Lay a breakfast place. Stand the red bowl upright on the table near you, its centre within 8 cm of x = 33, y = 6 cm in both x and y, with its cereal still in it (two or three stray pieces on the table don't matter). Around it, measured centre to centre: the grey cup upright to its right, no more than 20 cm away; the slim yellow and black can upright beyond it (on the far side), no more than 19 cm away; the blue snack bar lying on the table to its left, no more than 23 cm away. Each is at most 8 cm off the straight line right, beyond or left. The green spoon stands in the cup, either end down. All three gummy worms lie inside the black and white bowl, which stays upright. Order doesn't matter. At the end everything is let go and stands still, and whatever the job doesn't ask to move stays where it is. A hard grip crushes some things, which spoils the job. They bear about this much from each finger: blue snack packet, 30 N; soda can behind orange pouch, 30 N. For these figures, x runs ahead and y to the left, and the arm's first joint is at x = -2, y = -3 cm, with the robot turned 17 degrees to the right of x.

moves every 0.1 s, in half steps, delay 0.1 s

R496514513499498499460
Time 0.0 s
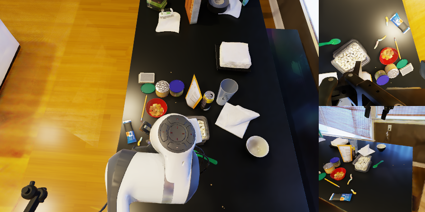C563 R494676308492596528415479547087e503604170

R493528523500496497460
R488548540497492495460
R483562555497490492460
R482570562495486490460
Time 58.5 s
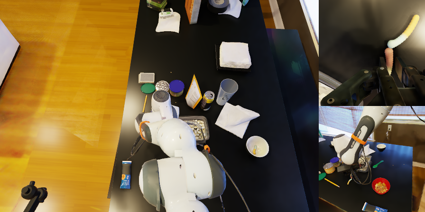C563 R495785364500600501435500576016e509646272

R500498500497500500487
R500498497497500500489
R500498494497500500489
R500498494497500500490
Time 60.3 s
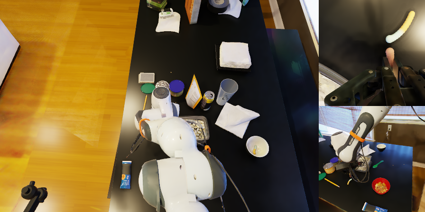C563 R496778366501600500434501575010e510643270

R531400477
R544406469
R557420463
R569428459
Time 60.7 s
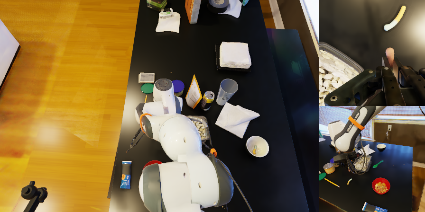C563 R499766366501600500434501575010e511636266

R577442456
R581450455
R584462454
R587472454
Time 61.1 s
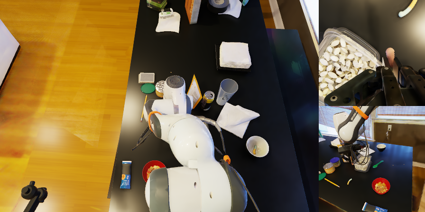C563 R512757362501600500434501576010e516629261

R588480456
R588486456
R588492458
R587496460
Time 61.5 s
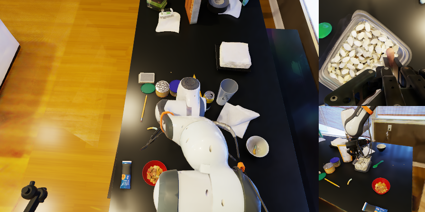C563 R524755358501600498434502576010e520626258

R587498463
R586500467
R586500470507500501490
R586502470507500501490
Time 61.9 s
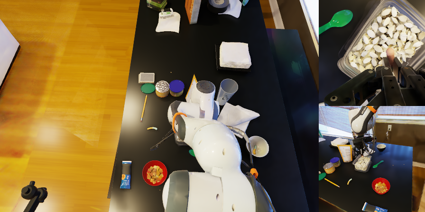C563 R540756353500600497434502576010e525625256

R586502470507500501490
R586502470506500500490
R588500471506500500490
R586500473506500500490
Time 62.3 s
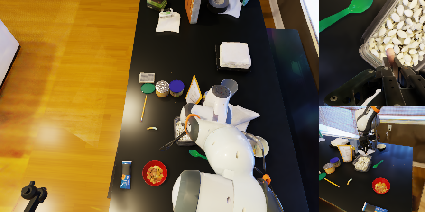C563 R551757350500600497434502576010e529625255

R586502473506500500490
R588504474507500498490
R586506475507500498490
R586508475506500500490
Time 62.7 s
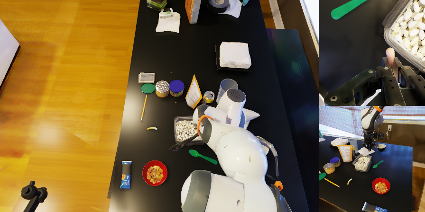C563 R565757346500600497434502576010e534625254

R587510478507500501490
R588512480506500500490
R591514482506502500490
R593514486507502498490
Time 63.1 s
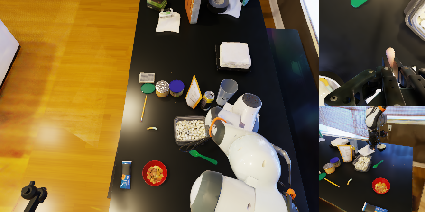C563 R579757340500600497435502576010e539625252

R594516491507500498490
R596516492507500498490
R596520492
R596522492
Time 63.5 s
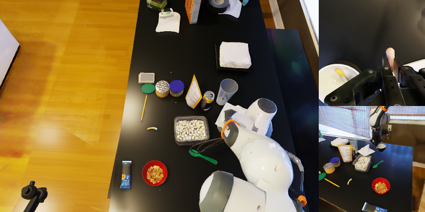C563 R591758336500600498435501576010e543626251

R596524492
R596526492
R596530492
R596534489
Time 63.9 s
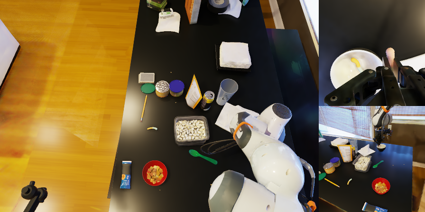C563 R606761333500600499435501576010e550630251

R586546491
R575552495
R554548500
R534550507
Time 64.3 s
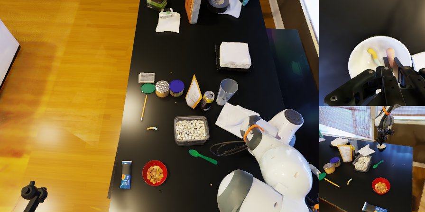C563 R615765330500600499435500576010e554635252

R520548510
R513544512
R513538512
R515534513
